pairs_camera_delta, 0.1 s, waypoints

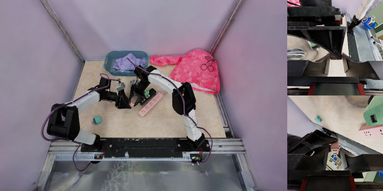R -75 44 796, -56 69 46, 83 45 33, 44. L -90 57 803, 96 20 17, 4 56 -83, 41. Camera 856, -3 -49 -87

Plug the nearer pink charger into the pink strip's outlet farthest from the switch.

R: position x=+1 y=+1 z=+2 rotation rx=-0.1 ry=+1.0 rz=-0.1 grip=-1 | L: position x=-1 y=+0 z=+1 rotation rx=+0.2 ry=+0.0 rz=+0.0 grip=-15
